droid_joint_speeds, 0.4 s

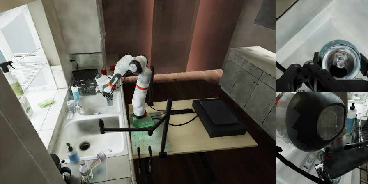R joints -13 -13 -20 -153 -29 134 -61, 304 -250 -6, -18 -20 -96, -76 65 1, 66. Camera 128 1158 1090, -8 -80 -59, -99 10 0

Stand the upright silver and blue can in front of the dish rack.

[0.00, 0.00, 0.00, 0.00, 0.00, -0.01, 0.00, 0.26]
